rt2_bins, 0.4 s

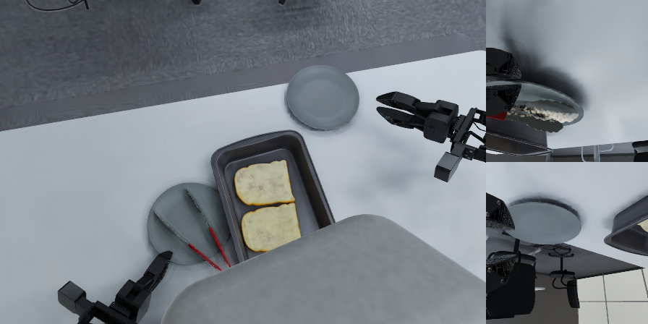R 503 -360 118, 63 65 -41, 29 30 91, 33. L 223 200 24, 65 -45 -61, 50 -35 79, 6. Camera 148 31 873, 32 -4 -95, -14 -99 0

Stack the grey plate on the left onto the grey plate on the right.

0 128 128 128 128 128 128 160 128 131 130 126 125 128 255
